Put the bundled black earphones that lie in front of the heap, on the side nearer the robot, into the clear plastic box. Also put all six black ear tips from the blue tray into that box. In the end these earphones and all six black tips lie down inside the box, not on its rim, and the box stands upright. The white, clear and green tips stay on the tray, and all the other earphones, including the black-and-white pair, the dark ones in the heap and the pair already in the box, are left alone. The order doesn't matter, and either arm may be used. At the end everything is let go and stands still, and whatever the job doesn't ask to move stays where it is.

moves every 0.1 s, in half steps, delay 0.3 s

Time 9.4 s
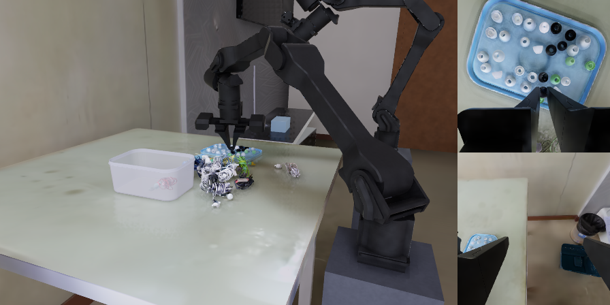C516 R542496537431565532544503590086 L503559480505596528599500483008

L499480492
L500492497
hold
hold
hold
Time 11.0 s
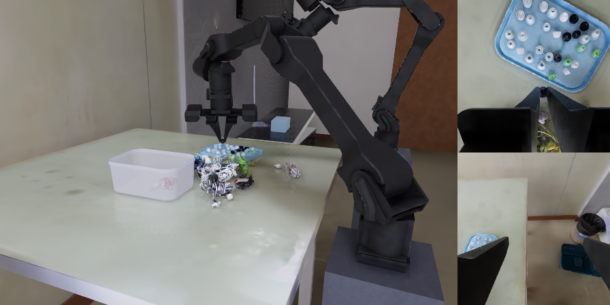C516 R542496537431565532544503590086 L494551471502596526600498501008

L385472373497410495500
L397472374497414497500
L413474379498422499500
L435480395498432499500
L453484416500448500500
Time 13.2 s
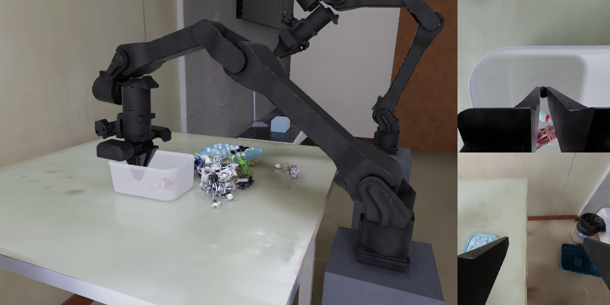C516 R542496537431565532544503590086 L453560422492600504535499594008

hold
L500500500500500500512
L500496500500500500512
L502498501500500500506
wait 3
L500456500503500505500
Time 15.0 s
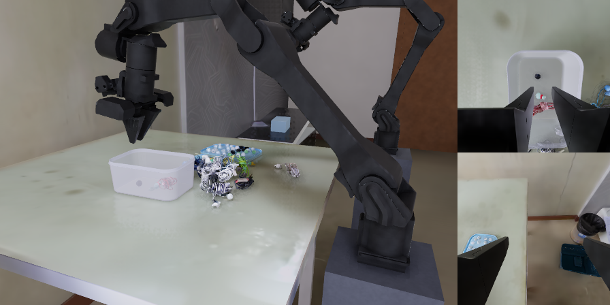C516 R542496537431565532544503590086 L453539422482598510535497593020

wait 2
L504502508
L516508534500498503500
L534516571499496504500
L554526603498492506500
L574528626499492510500
L592532636502490513500
L611534638505490512500
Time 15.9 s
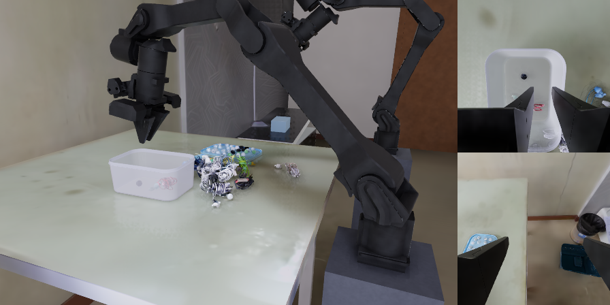C516 R542496537431565532544503590086 L458541432480598509534498594020

L625534634507490511500
L629532623508492512500
L628528606509492511500
L613522583511492509500
L590516558510494506500
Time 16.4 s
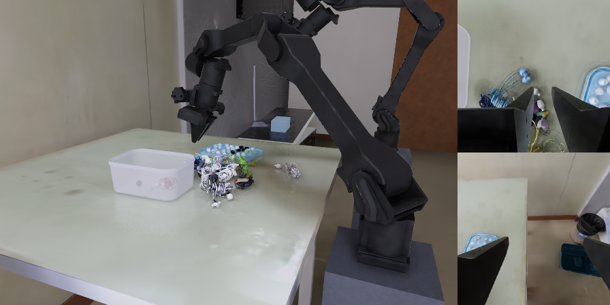C516 R542496537431565532544503590086 L481549462471595509527499596020

L555510534507498504500
L521504512
hold
hold
hold
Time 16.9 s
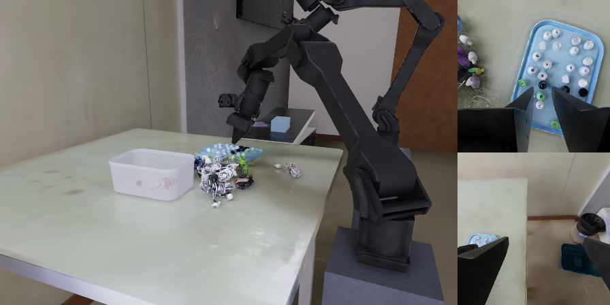C516 R542496537431565532544503590086 L506555481464592514523494597020

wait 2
L497510503498498506500
L494522508497496513500
L491530508496496515500
L492522506498498512500
L496516505
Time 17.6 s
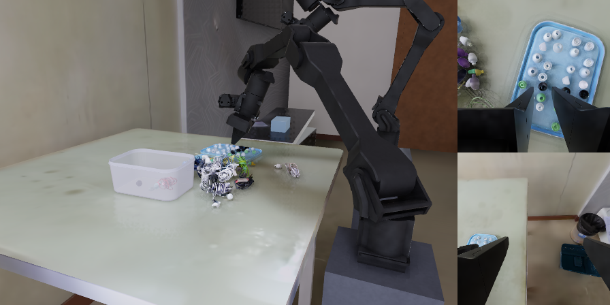C516 R542496537431565532544503590086 L506556482461591513522496597020

L499518502
L500514500
L498510499
L500504500
L500504500
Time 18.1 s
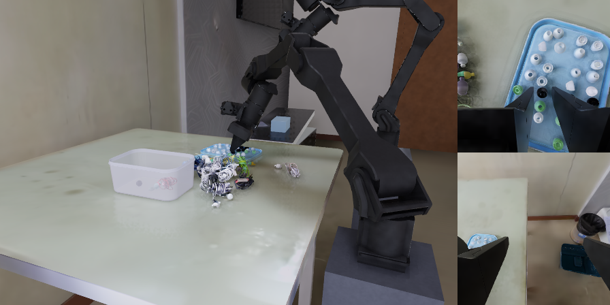C516 R542496537431565532544503590086 L505561483455589511521498598020

L499500502500498500489
L500500500500500500489
hold
hold
hold
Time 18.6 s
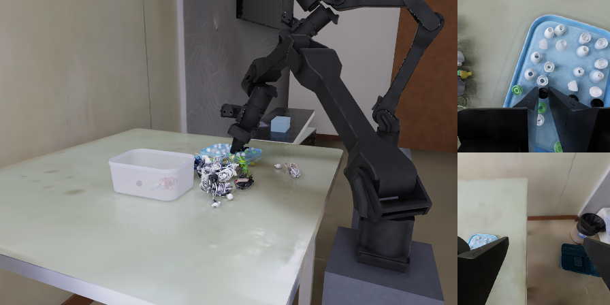C516 R542496537431565532544503590086 L505562483455589511521499598009

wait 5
L500488500
L500476500
L507472498501500496500
L514474496502502491500
L518476494503502487500
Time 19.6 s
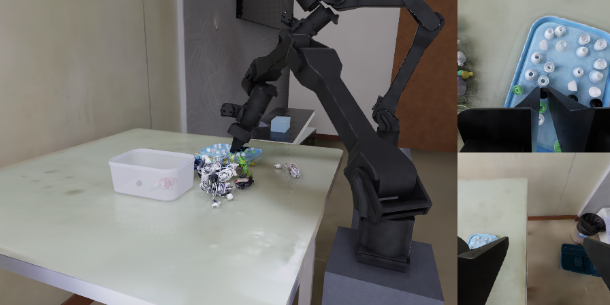C516 R542496537431565532544502590086 L505561483455588511521498598008

L516476493503504487500
L511480493502502491500
L507490498
hold
hold
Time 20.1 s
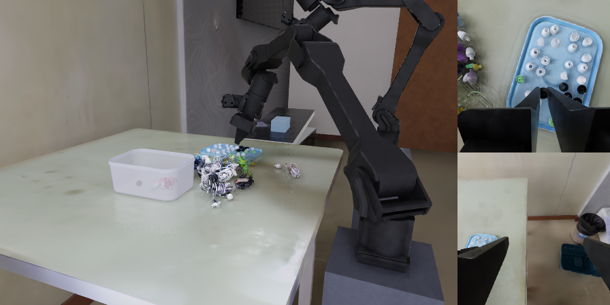C516 R542496537431565532544502590086 L508555482462592514522494597008

hold
L482496490498494499500
L437490463500480497500
L382478423501462496500
L339470384502446494500
L324462348502434494500
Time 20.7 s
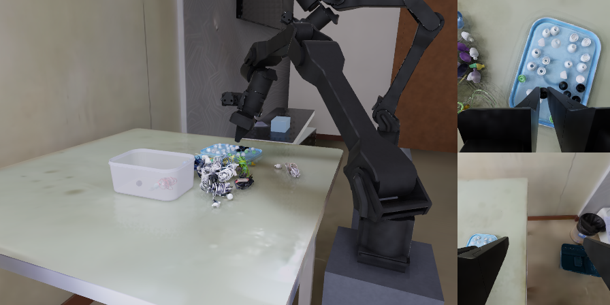C516 R542496537431565532544502590086 L506553480463592513520495598008

L331458325504430495500
L353460315504432495500
L383464325504440495500
L422472357503452497500
L456482410501470498500
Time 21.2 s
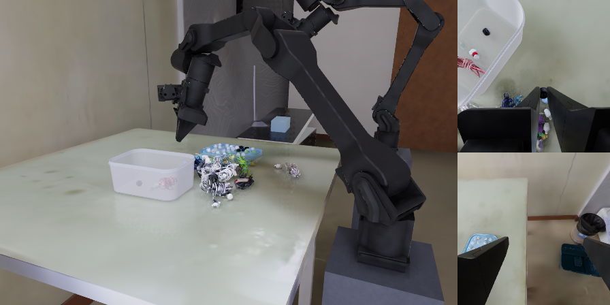C516 R542496537431565532544502590086 L471546451464593497475493597008

L486492464500488500500
L500498494
hold
hold
hold
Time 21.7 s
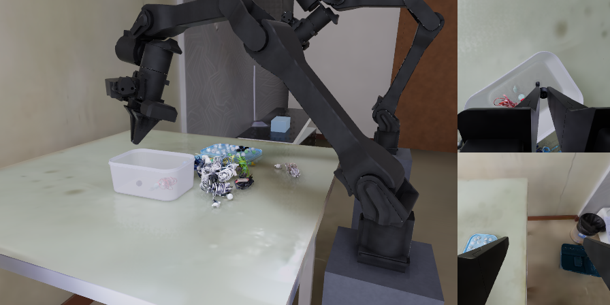C516 R542496537431565532544502590086 L453540422469594487443492582008

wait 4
L498544496503500490500
L504622485509500471500
L511646478510498464500
L510588488505500478500
L503520497
hold
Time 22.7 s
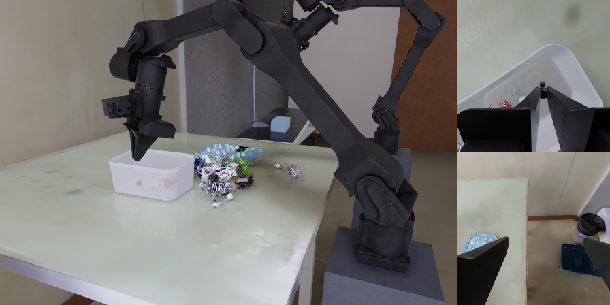C516 R542496537431565532544502590086 L454553420480598491442496581008

hold
hold
hold
L500500500500500500514
L500500500500500500514
L500500500500500500506
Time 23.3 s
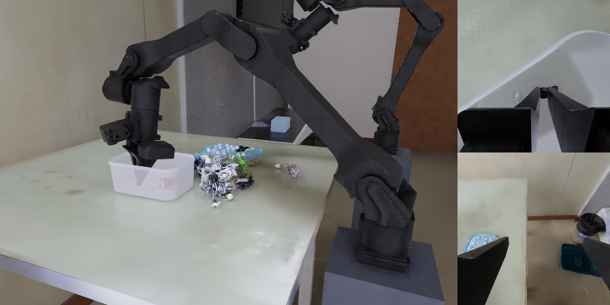C516 R542496537431565532544502590086 L455560419486599492441498581008

hold
hold
hold
L502456504502500504500
L509374508507500511500
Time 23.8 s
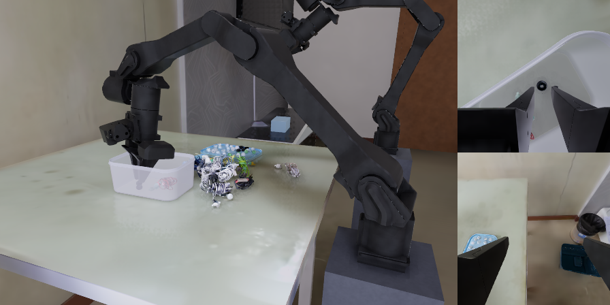C516 R542496537431565532544502590086 L455560419486599492441498581019

L513346506510500513500
L509410502506500508500
L503482500
L500504500
hold
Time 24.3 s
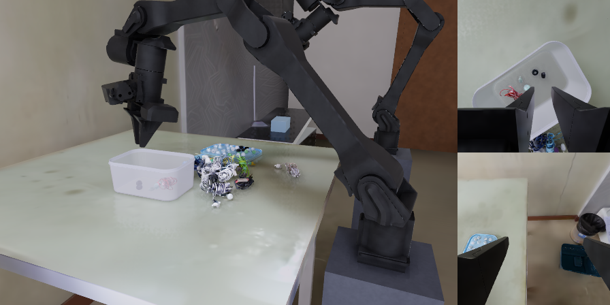C516 R542496537431565532544502590086 L456539420479598496442491581019

hold
hold
hold
L504504514500504500500
L514510549497516503500
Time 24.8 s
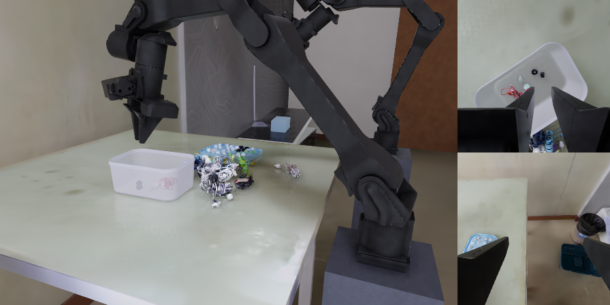C516 R542496537431565532544502590086 L456538420479598496442491581019

L532520595496532507500
L554528637497548513500
L580536665496560517500
L606540679494566519500
L630542678496568520500
L644540667497566519500
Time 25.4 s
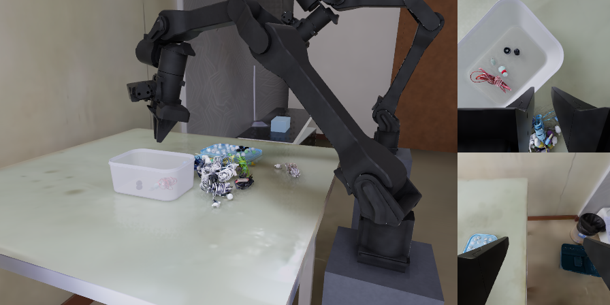C516 R542496537431565532544502590086 L464543441473596500465490593019

L651536646499562517500
L642530617500552516500
L613522583500540513500
L571514547501524508500
L527504518500510503500
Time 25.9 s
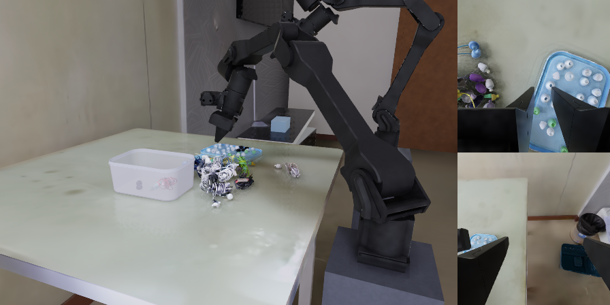C516 R542496537431565532544502590086 L498553481463591517522491597019

L503502503
hold
hold
hold
hold
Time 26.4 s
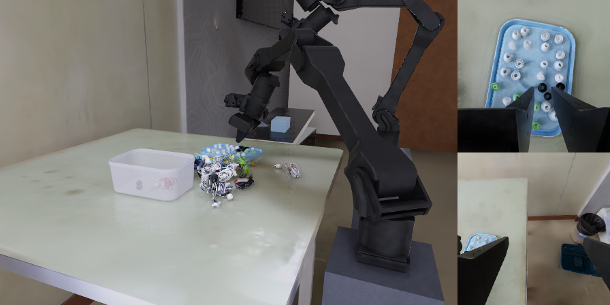C516 R542496537431565532544502590086 L510556489462589523536492593019

L496512505500498506500
L492522509499498510500
L492522512499498510500
L495518506
L499516502
L500514500
L500508500
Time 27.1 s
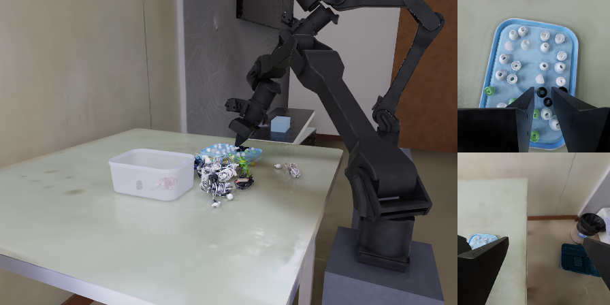C516 R542496537431565532544502590086 L509559491457588522536494593019

L500502500
L500502500
L499500502500500500491
L499500502500500500490
hold
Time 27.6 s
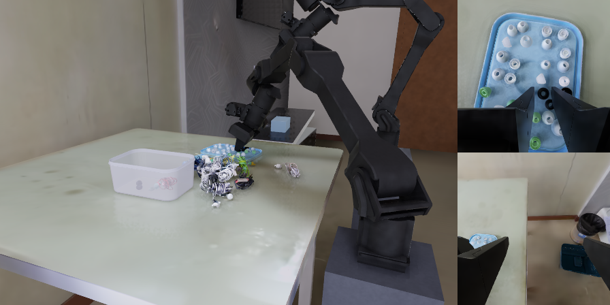C516 R542496537431565532544502590086 L509562491457587522536495593019

hold
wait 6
L498488499
L501476498
L508472496501502498500
L515472494501502496500
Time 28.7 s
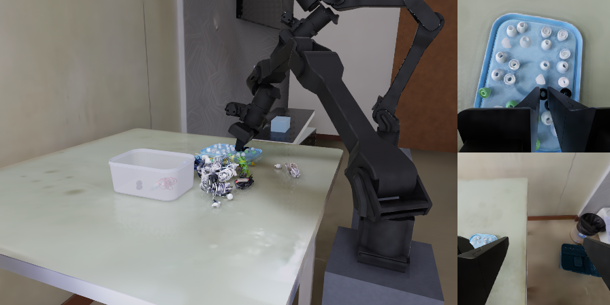C516 R542496537431565532544502590086 L508562491457587522536495593008

L518476491501504493500
L519476493502504491500
L516478493502502494500
L510486495
L503496497
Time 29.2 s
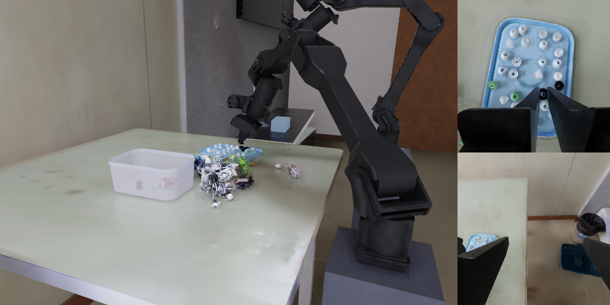C516 R542496537431565532544502590086 L511556490460589523537493592008

hold
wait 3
L487498494
L448492474495498496500
L398484445493492496500
L357476412490488494500
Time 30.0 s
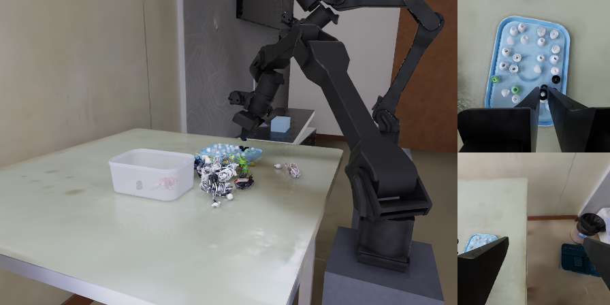C516 R542496537431565532544502590086 L513554489462589524538491592008

L339472384489488491500
L334466359491488489500
L339464340493486489500
L360466329495486488500
L384466334496486489500
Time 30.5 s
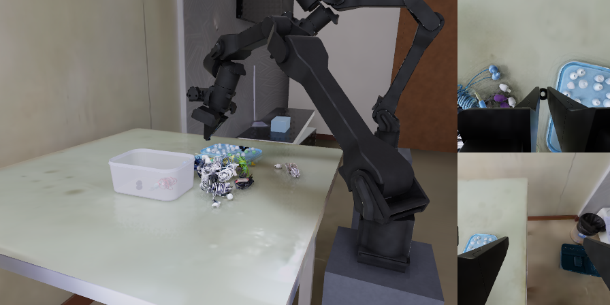C516 R542496537431565532544502590086 L487550473465592516531495595008

L413470353499490492500
L442478386500492494500
L469488429500496494500
L491496474
L498498496
